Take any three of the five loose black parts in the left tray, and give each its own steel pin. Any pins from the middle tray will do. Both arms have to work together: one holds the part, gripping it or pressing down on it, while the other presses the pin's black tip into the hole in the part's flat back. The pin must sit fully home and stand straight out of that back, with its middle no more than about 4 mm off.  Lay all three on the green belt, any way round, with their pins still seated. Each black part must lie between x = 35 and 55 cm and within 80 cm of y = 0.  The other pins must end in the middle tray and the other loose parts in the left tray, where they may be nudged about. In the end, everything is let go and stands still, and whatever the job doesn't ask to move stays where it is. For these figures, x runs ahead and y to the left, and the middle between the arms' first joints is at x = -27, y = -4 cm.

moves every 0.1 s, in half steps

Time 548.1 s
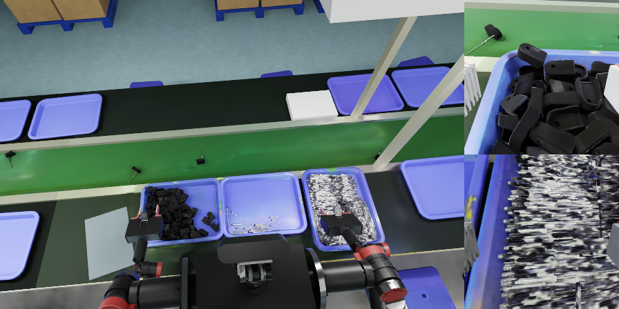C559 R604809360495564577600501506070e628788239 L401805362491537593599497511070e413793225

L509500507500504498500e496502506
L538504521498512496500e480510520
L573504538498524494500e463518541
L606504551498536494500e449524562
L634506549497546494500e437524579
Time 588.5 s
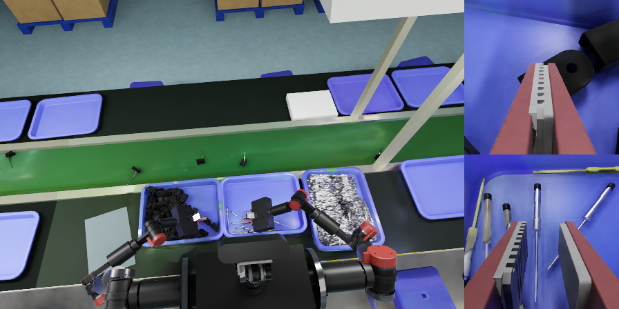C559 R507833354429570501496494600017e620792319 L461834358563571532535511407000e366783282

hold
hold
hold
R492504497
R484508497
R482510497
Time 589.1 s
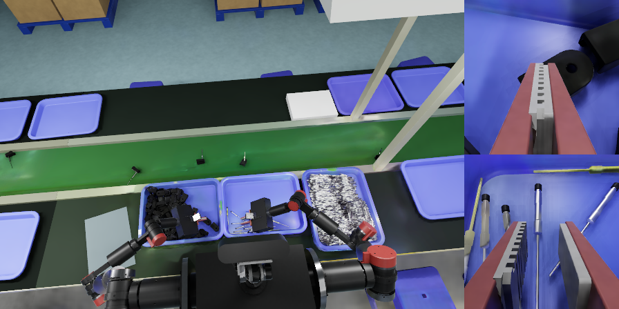C559 R505835354429570501496495600017e619793319 L461834358563571532535511407000e366783282

R480510496
R480510496
R480510496500502500500
R488514499
R494516500
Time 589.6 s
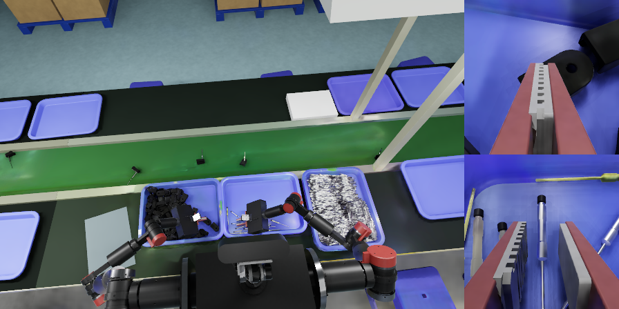C559 R501838354429570502497495600017e615794319 L461834358563571532535511407000e366783282

R498512500
R502508500
R502504500
hold
R500504500500500500483
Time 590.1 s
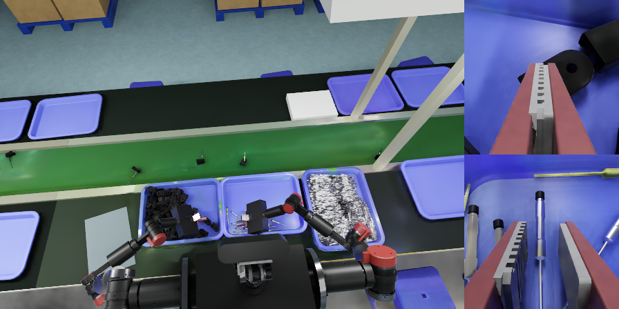C559 R500839354428570502497495600012e615794318 L461834358563571532535511407000e366783282

R500504500500500500483
R500500500500500500492
R502506498e495504492
hold
hold
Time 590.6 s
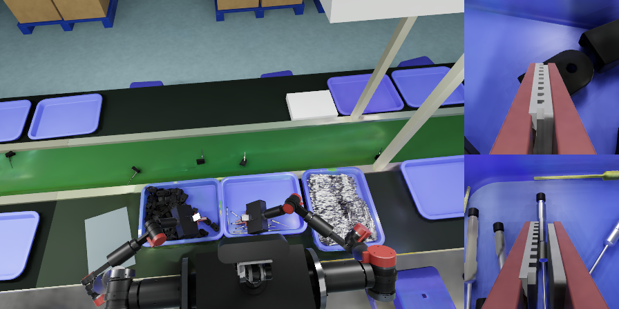C559 R500838354428569502497494600004e615794317 L461834358563571532535511407000e366783282

hold
hold
R500488500
R500476498
R500472500
R500472502
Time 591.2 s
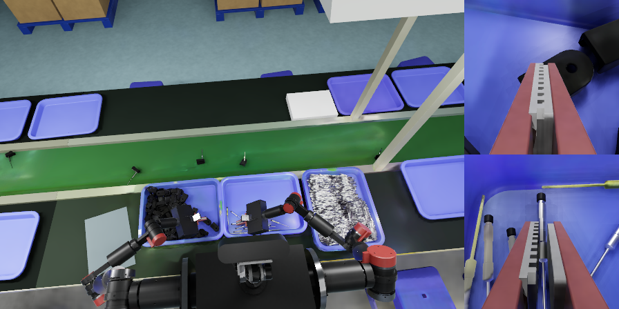C559 R500835352429570501497495600004e615794318 L461834358563571532535511407000e366783282

R500472502
R500472500
R500472500
R500472502
R500484502466534501496
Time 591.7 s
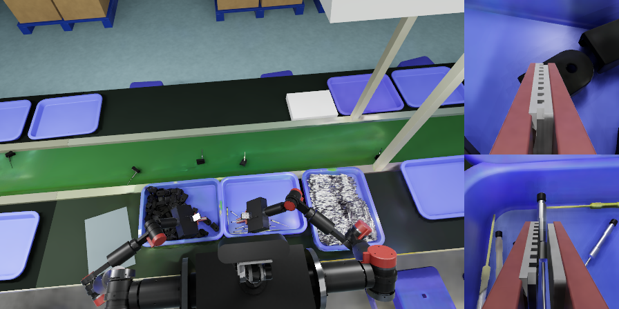C559 R500828353429570502503501600004e614793320 L461834358563571532535511407000e366783282

R498496500432568500496
R498498500426574502496
R498500496426572502496
R500498502426574502497
R498500498426574502497
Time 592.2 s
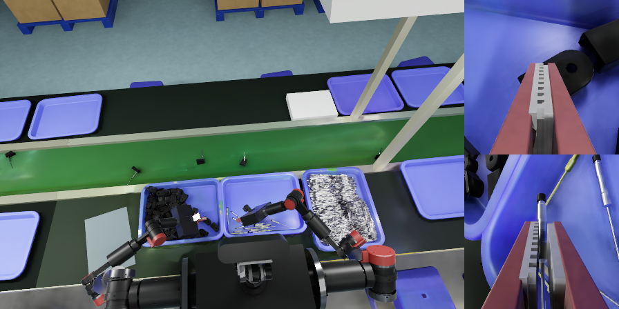C559 R500827354429571502562560551004e606797312 L461834358563571532535511407000e366783282

R500500498426574502497
R500500500426574502497
R498500498426574502497
R498500498426574502497
R498500498426574502497
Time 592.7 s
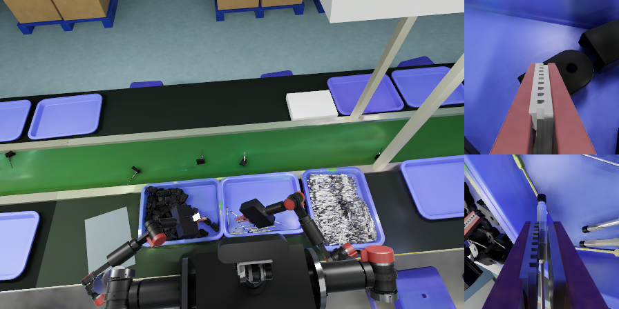C559 R501827355430571502561562451004e596800303 L461834358563571532535511407000e366783282

R498500498426574502497
R500500498460540503497
R500500500494506502497
hold
hold
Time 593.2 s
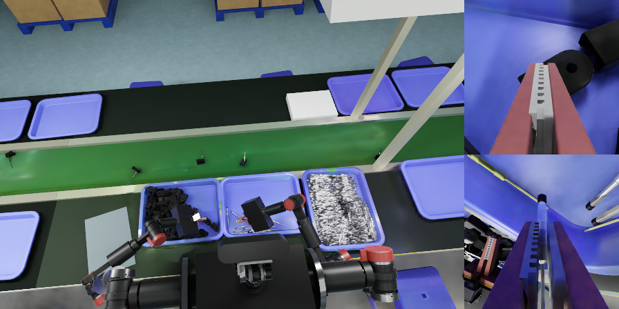C559 R500827355429571501545547424004e589800299 L461834358563571532535511407000e366783282

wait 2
R488494505494504502497e489496509
R457480514484510503497e463484531
R422462520474514504497e438470551
R406450518468514503497e427460558
R413452507470510502497e432458551
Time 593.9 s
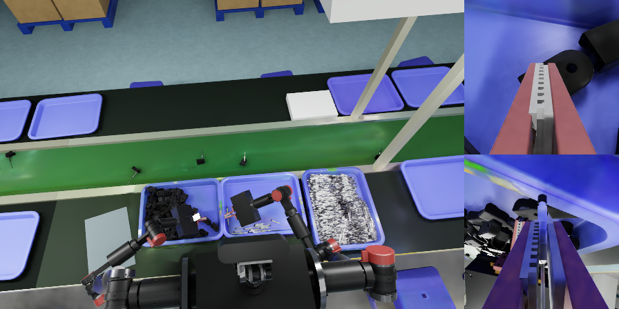C559 R485820358428569494535529411004e579795308 L461834358563571532535511407000e366783282

R444466501482506501497e457470531
R476486500494502502497e483488511
R496496502
hold
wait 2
R484506499496502500497e490494503
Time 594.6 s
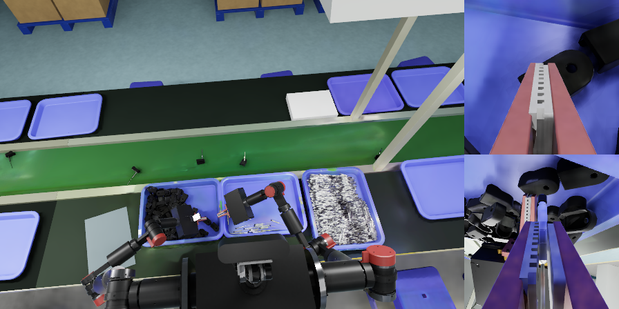C559 R479818358427568491533523409004e573791311 L461834358563571532535511407000e366783282

R454520494484504499497e471482512
R435530487476506496497e458472517
R447526484480506496497e467476511
R478508494492502499497e486490505
R496500500
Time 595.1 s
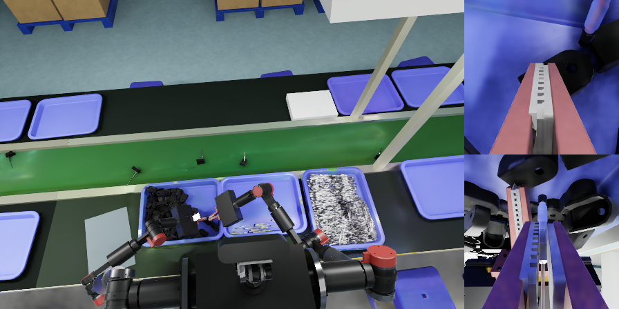C559 R468823355428568484531510405004e567787313 L461834358563571532535511407000e366783282

hold
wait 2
R498502500
R496504500
R496506500
R496508500
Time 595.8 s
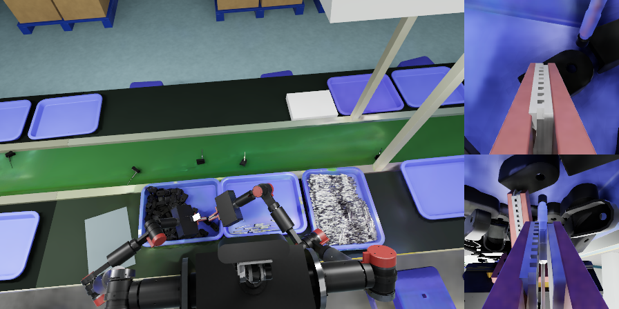C559 R468824355428568484530510405004e567786313 L461834358563571532535511407000e366783282

R496506500
R496506500
R498504500
R500504500
R500506500
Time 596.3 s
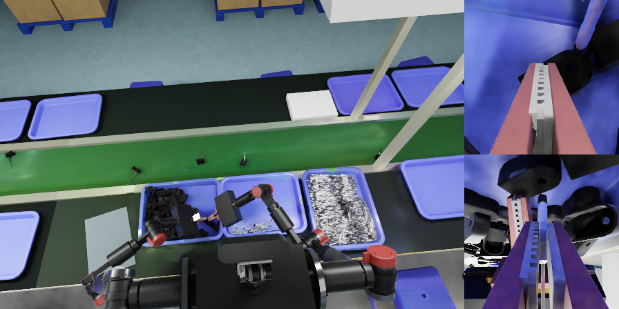C559 R468825355428568484530510405004e567786313 L461834358563571532535511407000e366783282

R500508502
R498506502
hold
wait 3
R498500500
R496500498
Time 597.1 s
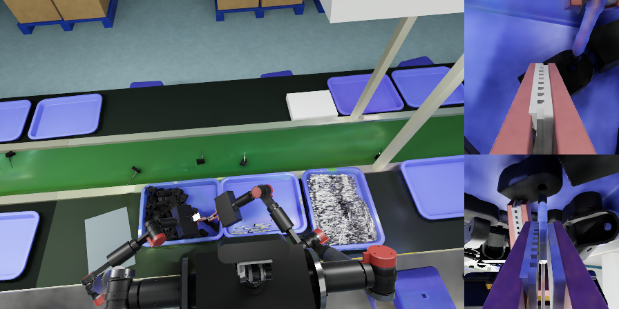C559 R467826356428568484530510405004e566786313 L461834358563571532535511407000e366783282

R498504500
R498506500
R500506500
R500506500
R500508500
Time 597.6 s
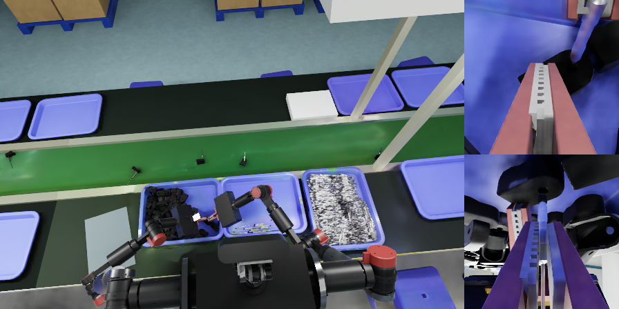C559 R467827356428568484530510405004e566786313 L461834358563571532535511407000e366783282

R498506500
R500506500
R500506500
R500506502
R500506502
